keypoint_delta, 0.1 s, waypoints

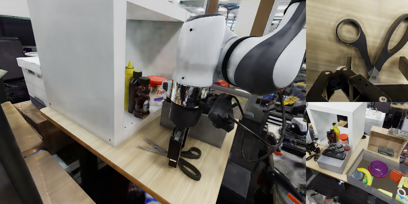R 95 299 323, 0 100 -1, -37 -1 -93, 75. Camera 313, 4 40 91, 100 -10 0

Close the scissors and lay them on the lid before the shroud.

R500500500498500496502500504
